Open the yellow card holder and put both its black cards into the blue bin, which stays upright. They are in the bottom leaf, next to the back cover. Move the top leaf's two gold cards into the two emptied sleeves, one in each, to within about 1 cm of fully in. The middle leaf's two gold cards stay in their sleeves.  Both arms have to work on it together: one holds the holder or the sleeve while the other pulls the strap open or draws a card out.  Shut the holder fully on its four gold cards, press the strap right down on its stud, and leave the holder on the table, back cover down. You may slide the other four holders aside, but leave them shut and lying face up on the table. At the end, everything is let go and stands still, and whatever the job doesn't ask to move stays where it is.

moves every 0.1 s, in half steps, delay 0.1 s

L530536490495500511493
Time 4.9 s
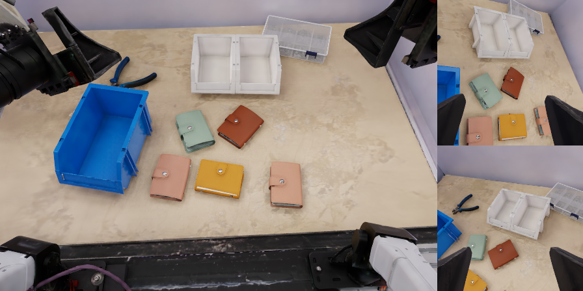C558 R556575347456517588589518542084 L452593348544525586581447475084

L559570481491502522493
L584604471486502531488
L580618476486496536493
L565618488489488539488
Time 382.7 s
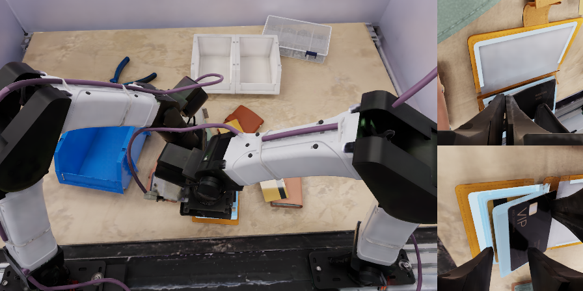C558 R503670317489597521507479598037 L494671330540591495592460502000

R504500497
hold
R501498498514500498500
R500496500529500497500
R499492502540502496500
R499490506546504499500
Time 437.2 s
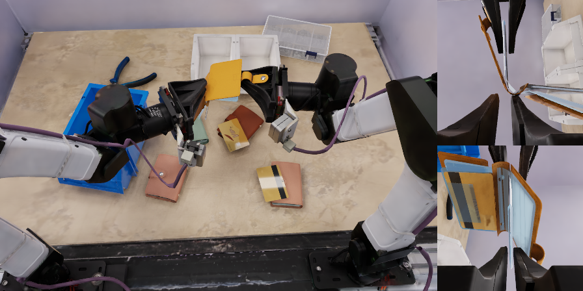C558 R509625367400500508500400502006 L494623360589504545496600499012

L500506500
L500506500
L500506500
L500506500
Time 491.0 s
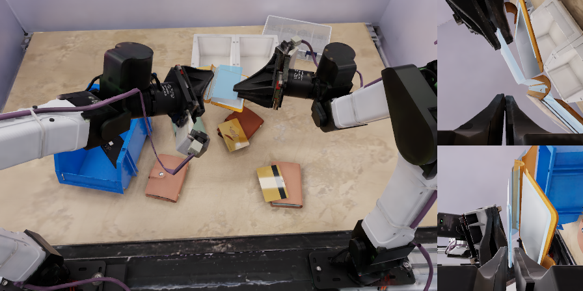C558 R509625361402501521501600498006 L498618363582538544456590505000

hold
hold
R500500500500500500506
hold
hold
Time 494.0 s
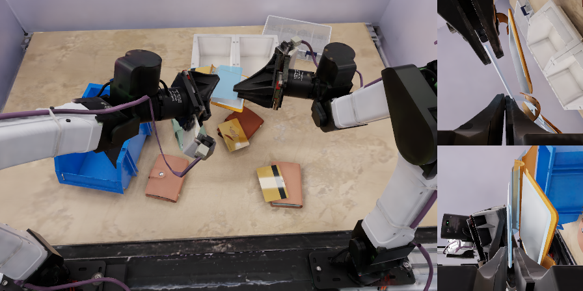C558 R509625361402502521501600498006 L501622364582537544457590506000

L499518502
L499516502
L499516502
L498516499
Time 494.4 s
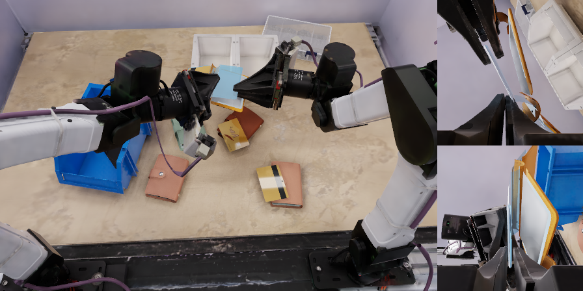C558 R509625361402502521501600498006 L501622364582536544457590507000

L498516499495500502500
L497516496494500504500
L497516496494500504500
L497514496494500504500
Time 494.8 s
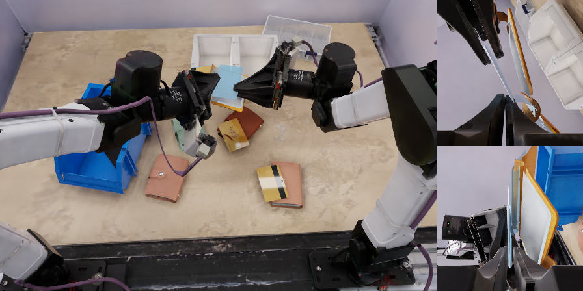C558 R509625362402502521501600497006 L501622364582536545457590507000

L497514496494500504500
L497514496495500502500
L497514496
L497514496
L497514496
L497512496
L499510497
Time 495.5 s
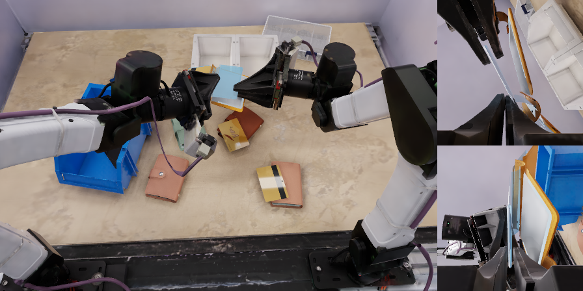C558 R509625362402502521501600498006 L501622364582536545457590506000

L499508497
R499498497500500500507 L498508499
L498506499
L500506500
hold
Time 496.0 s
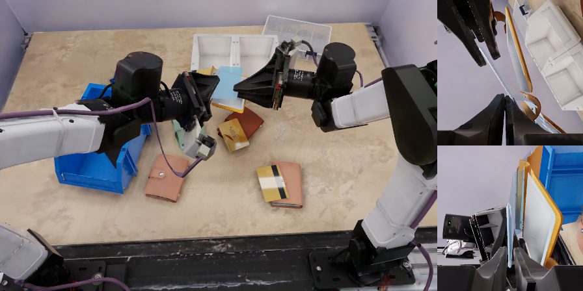C558 R509625361402502521501600498007 L501623364582536544457590505000

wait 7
L501500498
L501504498
L500506500
L500508500
L500506500
R500496500 L500504500
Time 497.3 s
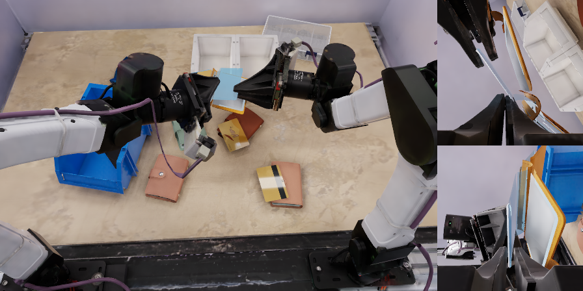C558 R509626361402502521502600497007 L501624364582537544457590505000

R500496500 L497492501
R500496500 L493484501
L488474501
L485464499
R501498503502500501507 L474456498
L469450500
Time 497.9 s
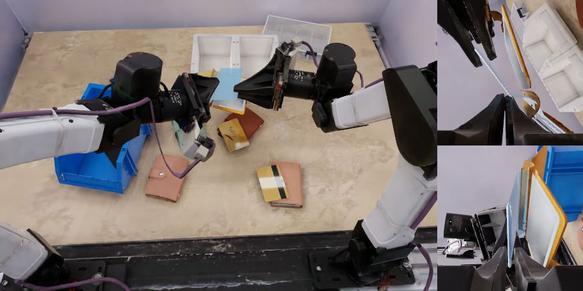C558 R509625361402502521501600497008 L500625363582539542456590504000

R501502503 L476448503505500498500
R498508504 L487434507514500494500
R499512502494500499500 L493430514520498492500
R498510504494500499500 L495430518520498492500
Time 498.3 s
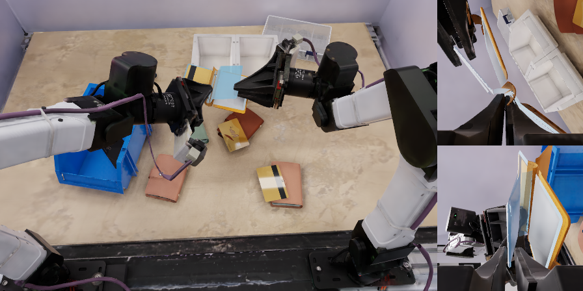C558 R509624361402501521501600500008 L497627361581545539453588497000

R500510504 L495430518521498490500
R500510504 L495430518521498490500
R500510504 L497432519521498490500
R498510504 L503434517521498490500
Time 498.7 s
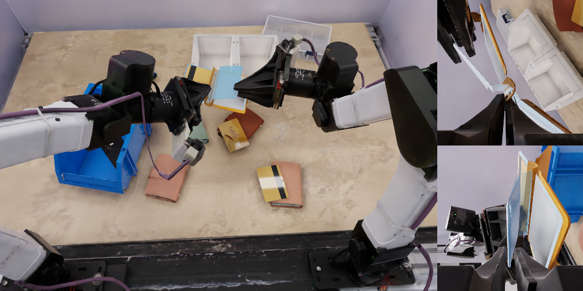C558 R509624361402501521501600500008 L496626361580545539452588497000

R498510504 L509440514520500492500
R498510504 L509452509517500493500
R500510504 L508470506512500495500
R501510503 L507484504507500495500
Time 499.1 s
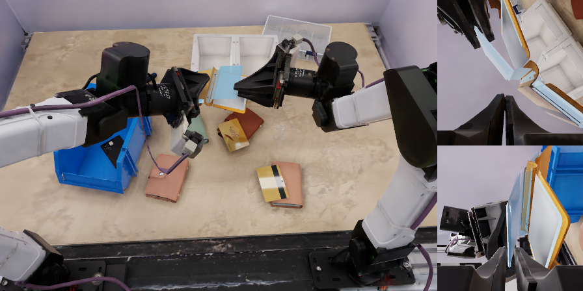C558 R509624361402501521501600500008 L496620363581541542454589502000

R501510503 L505492503
R500506500 L504496502
R500504500
L501506498
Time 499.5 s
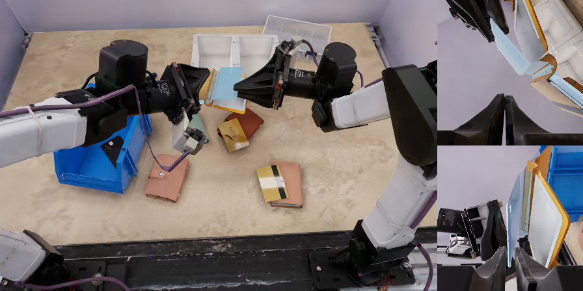C558 R509625361402501521501600498008 L496618364582537544456590505000

L501508498
L499508497
L499508497
L499508497
L499508497
L499508497
L499508497
L499508497
L499508497
R500500500500500500490 L501508498
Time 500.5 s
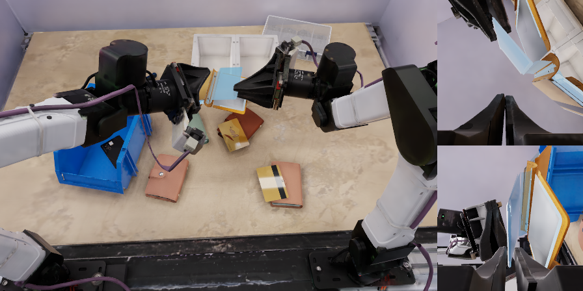C558 R509625361402501521501600498008 L496618364582537544456590505000

L499508497
L501508498
L501508498
L501508498
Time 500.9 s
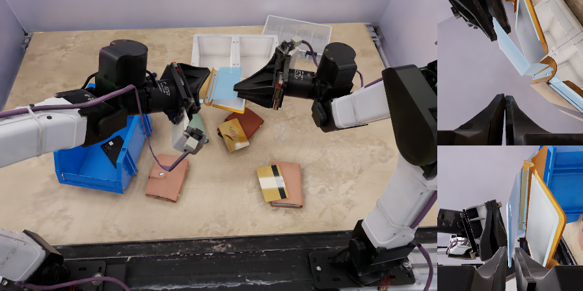C558 R509625361402501521501600498007 L496618364582537544457590505000

L501506498
L501506498
L500506500
L498506499
L498506499
L500506500
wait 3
R500500500500500500507
hold
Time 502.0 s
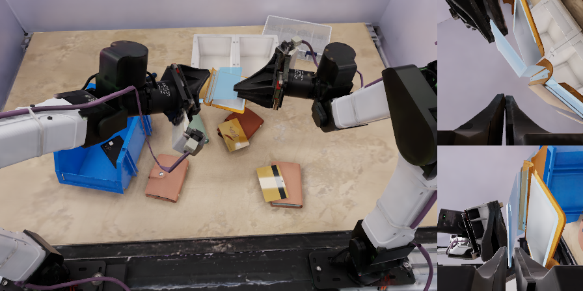C558 R509625361402501521501600498007 L496618364582538543456590504000

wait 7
L496512503
L495524504
L495524504
L497524505
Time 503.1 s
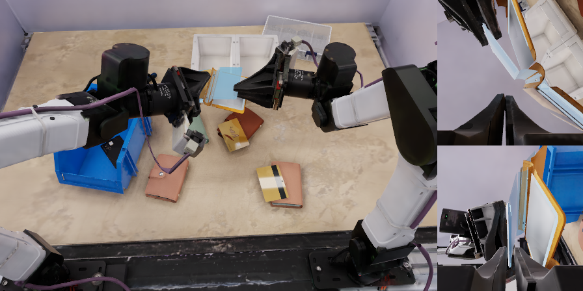C558 R509625361402501521501600498007 L496620364582539543456590504000

L498512508
L498504508506502496500
L498502508506502496500
L497498505506502496500
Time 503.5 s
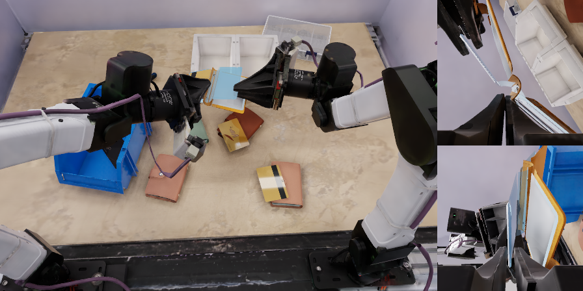C558 R509625361402501521501600498007 L496625364581540542455589502000

L497502505506500496500
L498506504
L498508504
L498512504
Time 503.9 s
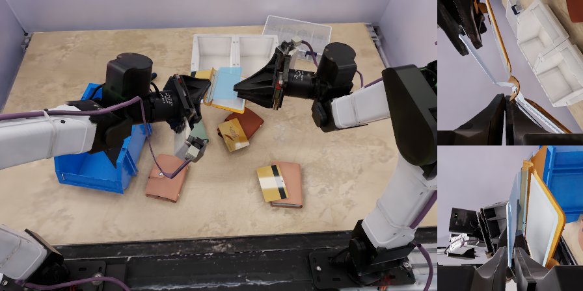C558 R509625361402502521501600497007 L496626364582539543456590503000

L499512502
L499516502
L497516501
L497514501
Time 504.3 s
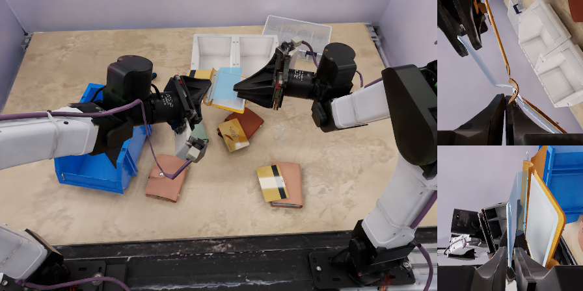C558 R509625361402502521501600497007 L497626364582537543457590505000

L496514500
L496514498
L496514498
L496514498
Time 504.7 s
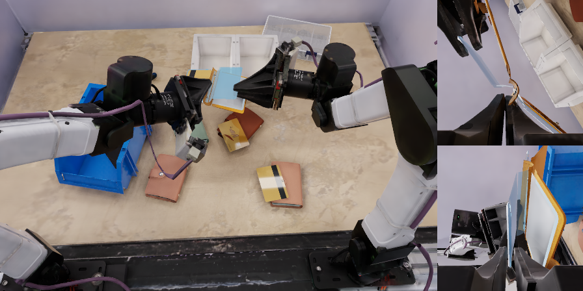C558 R509625361402502522501600497007 L497626364582536544457590505000

L496514498
L496514498
L496514498
L496512498
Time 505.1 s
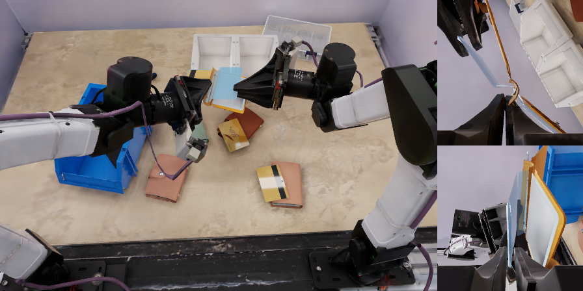C558 R509625361402502522501600497007 L497626364582536544458590506000

L496512498
L496512498
L496512498
L496512498
L496510498
L496508498
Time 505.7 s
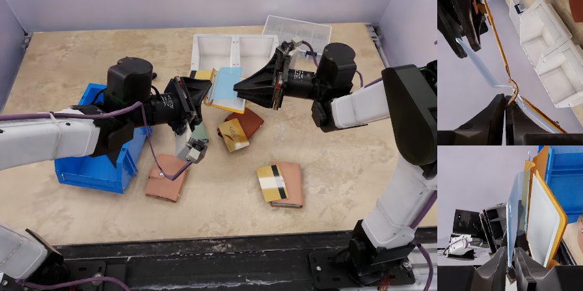C558 R509625361402502521501600497007 L497627364583536543457590506000

L497508501
L497508501
L497506501
L497506501
L497504501
L497504501
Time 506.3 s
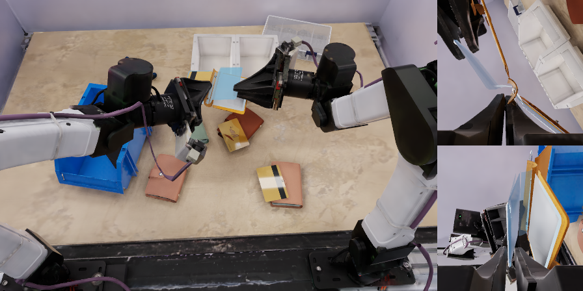C558 R509625361402502521501600497008 L497627364583537543457590506000

L497502501
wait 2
L499504502
L499506502
L502508501
L500510500
R500498500502500501507 L500504500
L498498499
L496486500
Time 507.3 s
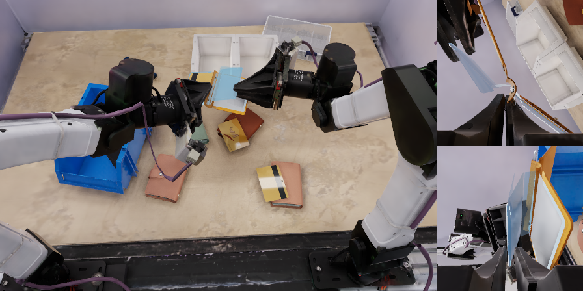C558 R509625361402502521501600498008 L497628364582538543456590505000

L493476501
L488464501500500496500
L485448499501500489500
L484434496502500479500
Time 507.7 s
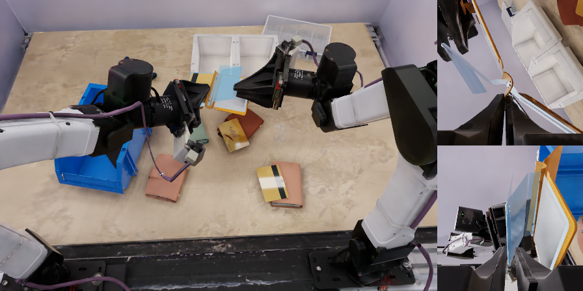C558 R509625361402501521501600499009 L495629364581540542455589502000

L487424491502502470500
R500506500 L498424490507504470500
R500508500 L510422489512506472500
R500508500 L521418495517508475500
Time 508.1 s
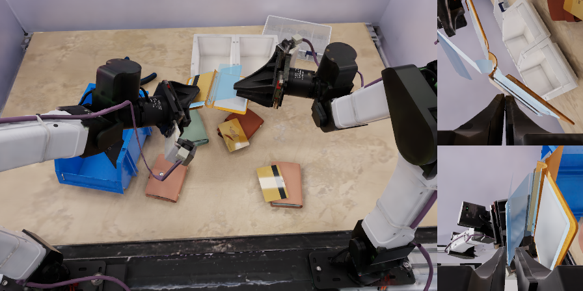C558 R509624361402500521500600500009 L490630364581541543457590494000

R499508502 L521416498519508476500
R499508502 L521416498520508479500
R499508502 L521416498520508479500
R501508503 L519420498522508480500
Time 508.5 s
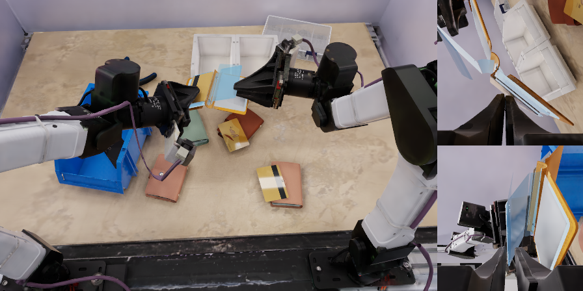C558 R509624361402500521500600500009 L490630363582539542460591493000

R502506501 L516430504520506483500
R500506500 L512448506517502489500
R500504500 L510468507513500493500
L505478507509500496500
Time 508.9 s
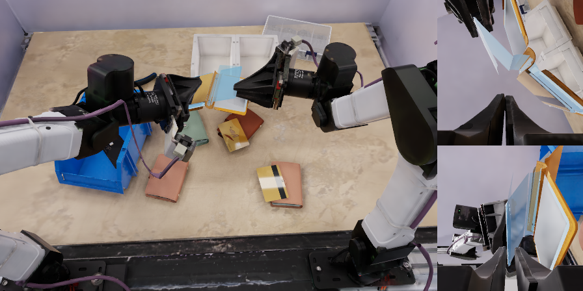C558 R509625361402501521501600498009 L492623362585531542466594500000

L504486506
L502492505
L501498503
hold
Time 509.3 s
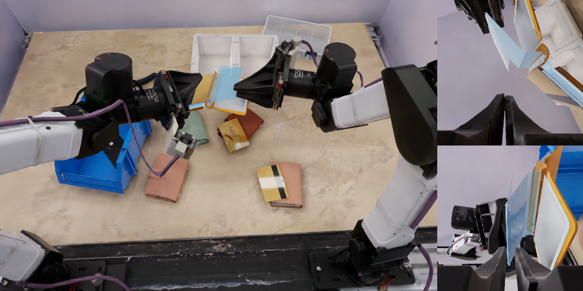C558 R509625361402501521501600497009 L492620363586528543468595503000

hold
L491508460496490500514
L480516416491482500507
L474530379487476498509
L467544371485468499500
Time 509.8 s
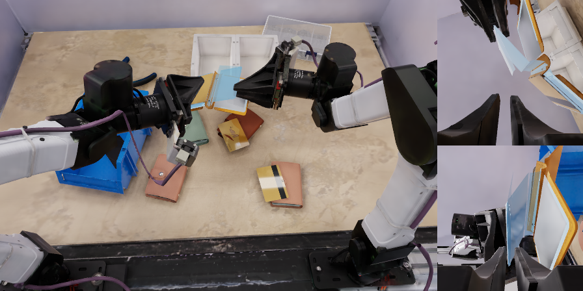C558 R509625361402501521501600498009 L493619355586527544469595503008

L481570401481464502505
L494592425478462504500
L513608453478462507500
L524608467484460505500
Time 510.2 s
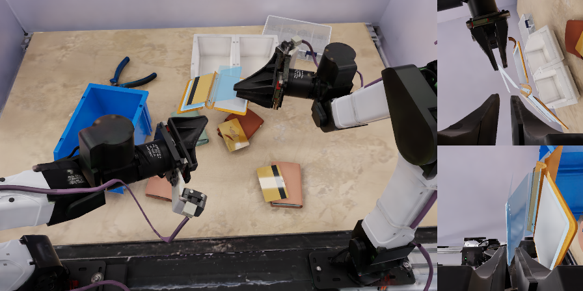C558 R509625361402501521501600498009 L496623334584527547471596496011

L536600474487460503500
L539592473492462498500
L541576474494462495500
L544564475496462491500
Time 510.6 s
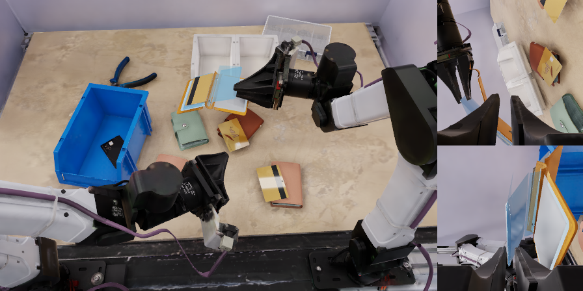C558 R509625361402501521501600498009 L506641325577537552465593486011

L552552477496464487506
L557546476497464483506
L557552473497466485506
L554558469495466488500
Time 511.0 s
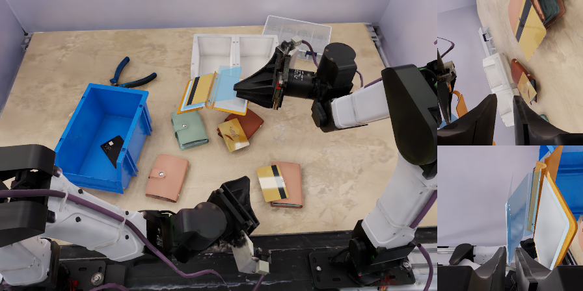C558 R509625361402501521501600498009 L517652318572538558468592480017

L528540485497472489500
L502518501499476493500
L481504515500480496500
L480500517502484496500
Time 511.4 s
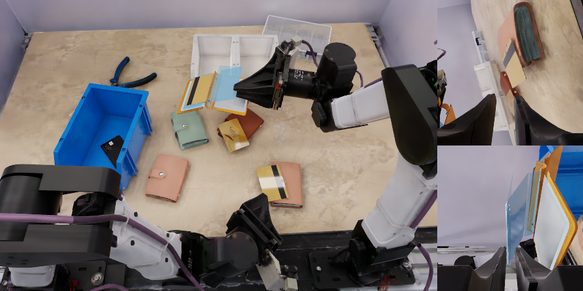C558 R509625361402501521501600498009 L525658312569537562473593476018

L484502514503488499500
L485504512502490501500
L486506511502492501500
L489506508
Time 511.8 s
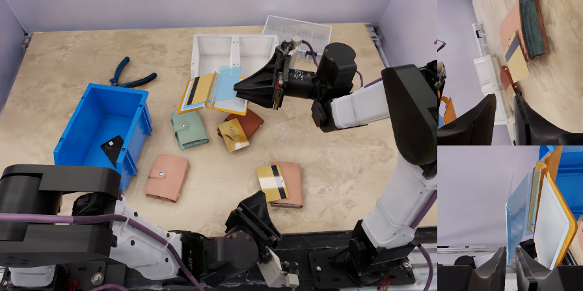C558 R509625361402501521501600498009 L524657314567535565475594475018

L493508505
L494508504
L495508502
L496506503
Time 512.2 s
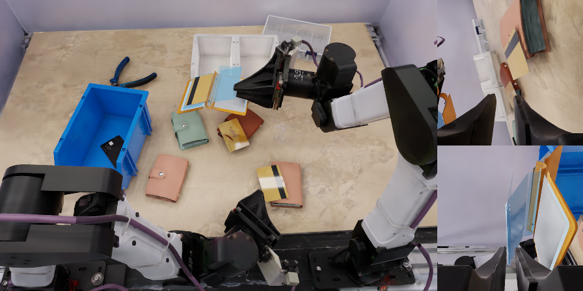C558 R509625361402501521501600498009 L523658314566535567476594475018

L497504501
L497504501
L498504499
L498504499
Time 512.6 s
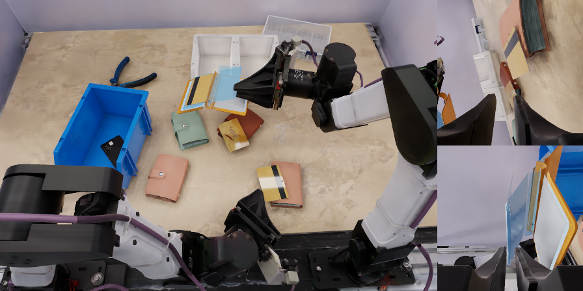C558 R509625361402501521501600498009 L523658314566535567476594475018

L498504499
L498504499
L498504499
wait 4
L507516508
L512530515
L513532518500498500500
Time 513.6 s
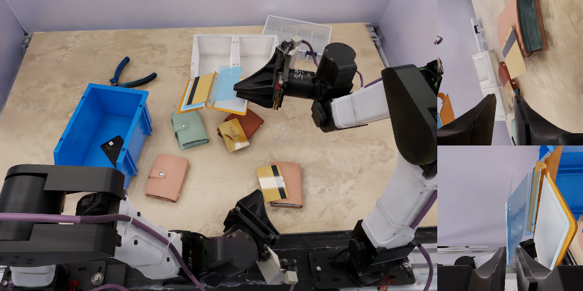C558 R509625361402501521501600498009 L522660315565535567475594475018

L520522517
L529502513501500494500
L536494514502500492500
L532490512502502492500
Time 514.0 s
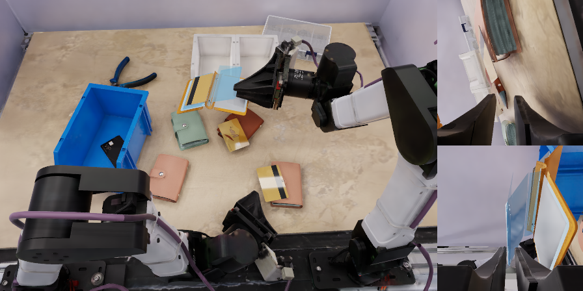C558 R509625361402501521501600498009 L522667318563538568472592473018

L530488511504502493500
L530484511503502495500
L531482509503502495500
L531480509501502494496
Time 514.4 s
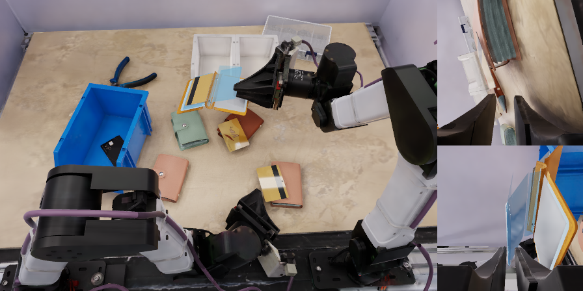C558 R509625361402501521501600498009 L524668319563537568474593473018

L530484511
L527488509
L524488506
L520488501
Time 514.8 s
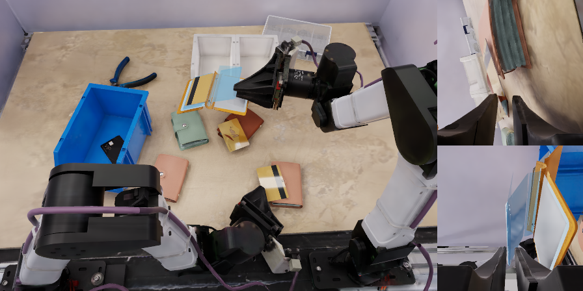C558 R509625361402501521501600498009 L526667321563537568475593473015

L518488500
L518488500
L518488500
L515490501
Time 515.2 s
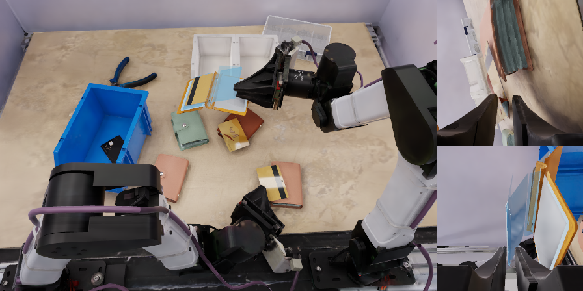C558 R509625361402501521501600498009 L527666321564536568476593473015

L507496499
hold
L498504499
hold
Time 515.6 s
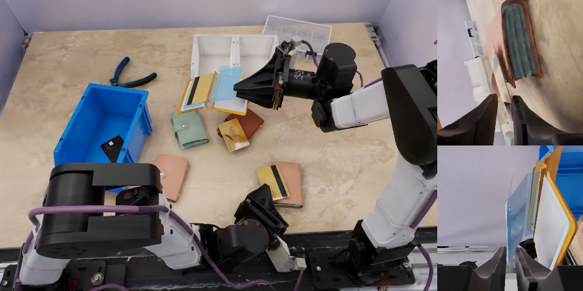C558 R509625361402501521501600498009 L528665321565535568476594474015

hold
hold
hold
L500498500501500498494
L501498498501500498494
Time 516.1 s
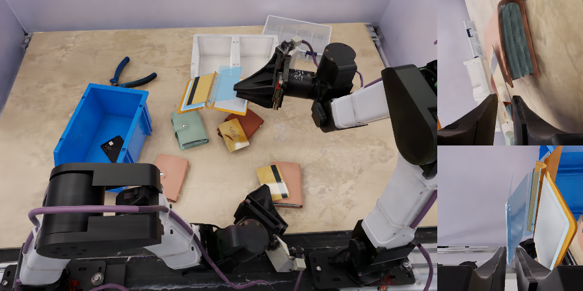C558 R509625361402501521501600498009 L528666321564536568475593474014

L500498500501500498493
hold
L500494500501500498495
L500496500
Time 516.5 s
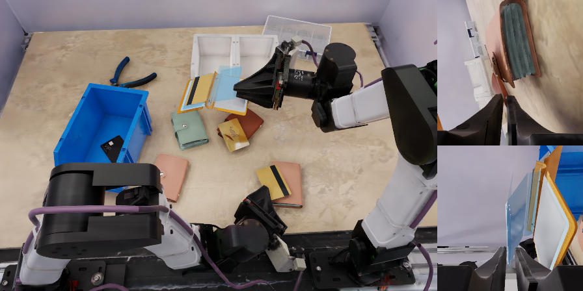C558 R509625361402501521501600498009 L528665321565535568476594475003

L498494499
L498492499
L494474495
L491454491503500499499
L487432486504500497499
L482414486505498494499
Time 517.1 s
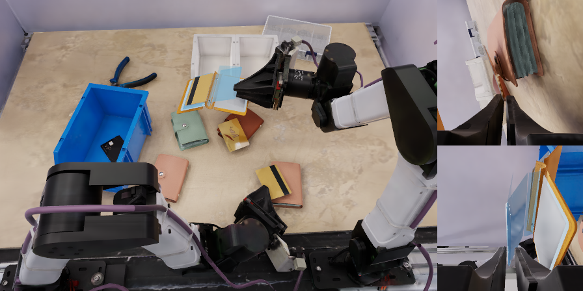C558 R509625361402501521501600498008 L528664321565535568475594475002

L480432485505498496499
L480462490
L480490494
L479502496501498507499
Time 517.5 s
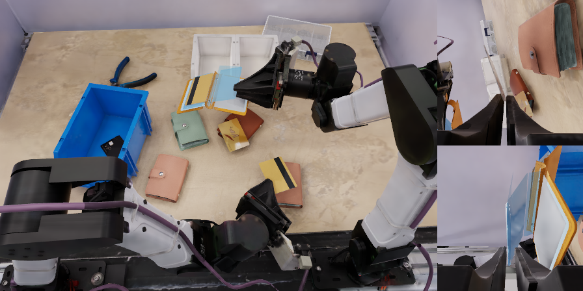C558 R509625361402501521501600498008 L528654320567531568480595476002

L479498496
L481496497
L486492497
L495486497
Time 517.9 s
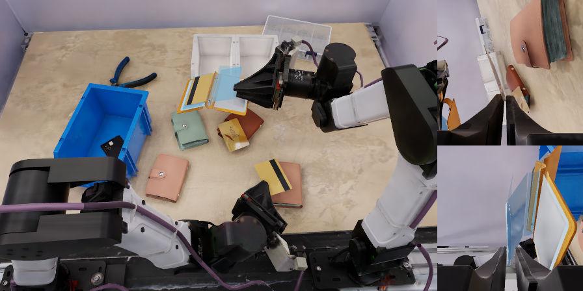C558 R509625361402501521501600498008 L526655320565534568476594476002

L499488497
L500496500
hold
hold
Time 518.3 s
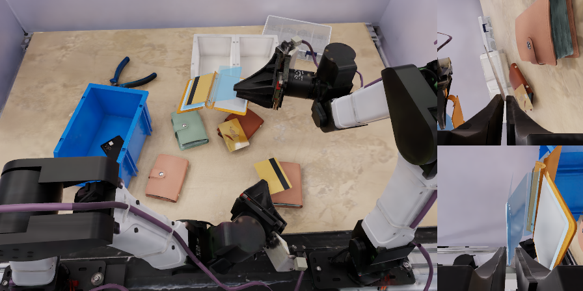C558 R509625361402501521501600498008 L526653319565532569478595476002

hold
L460478500503506499499
L418454498505512498499
L386428498507516495499
L393402499507520486499
L400402507507522486499
